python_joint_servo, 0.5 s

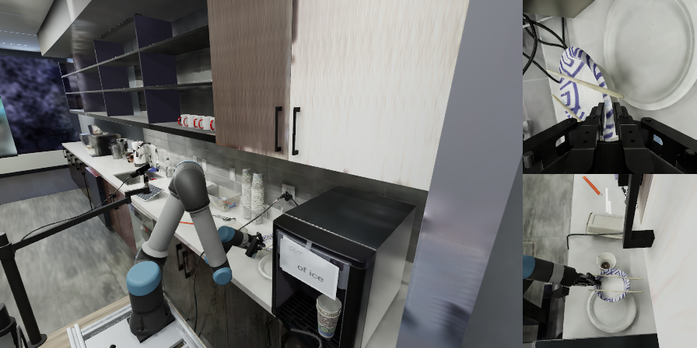R joints -208 -63 139 -217 -70 78, 572 -62 137, 80 -5 -59, -59 10 -80, 12. Camera -248 -848 890, 69 66 -29, 69 -72 0
arm.servo_j([-3.636, -1.091, 2.422, -3.792, -1.227, 1.367])
arm.gripper.move(0.012)

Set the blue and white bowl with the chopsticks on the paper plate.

arm.servo_j([-3.691, -0.993, 2.408, -3.866, -1.198, 1.342])
